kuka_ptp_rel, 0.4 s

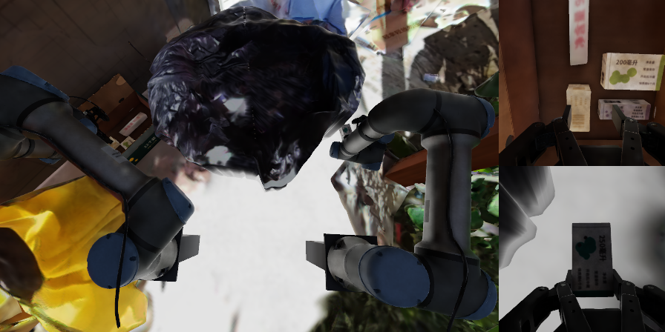R joints -99 -176 -92 18 99 -23, 598 -503 28, 36 9 -93, 24 -97 0, 52. L joints -36 -164 -79 -29 90 89, 506 780 107, -1 -2 -100, -59 -81 2, 57. Camera 76 -2 1183, 28 3 -96, 5 -100 -2

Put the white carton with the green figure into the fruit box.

R: GRIP(51.2)
L: PTP_REL {A1 -0.95, A2 11.99, A3 -10.09, A4 -5.41, A5 -1.07, A6 -3.78}
L: GRIP(56.2)
